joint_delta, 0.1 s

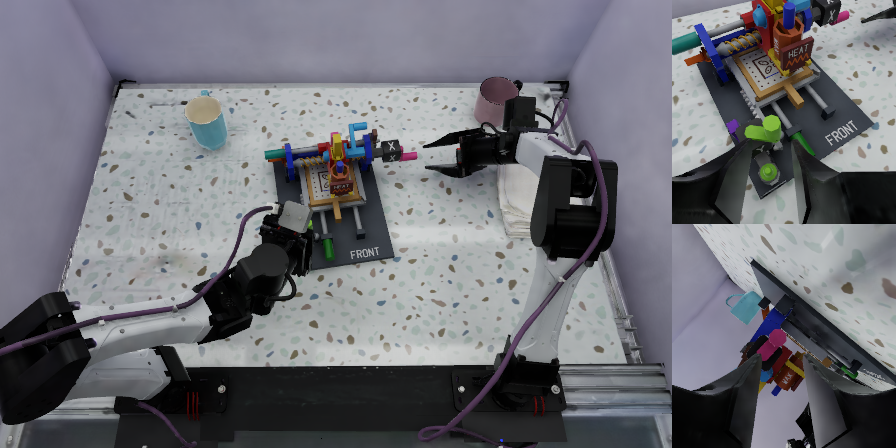R joints -6 122 84 -23 -47 73, 470 -197 83, 39 70 -60, -75 -13 -64, 41. L joints -58 68 25 25 -35 -10, 260 71 135, 90 -34 -26, -36 -93 -1, 36. Camera -168 10 949, 48 0 -88, -1 -100 0

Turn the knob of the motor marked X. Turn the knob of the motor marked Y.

R505506510499497504499 L500500500500499499501
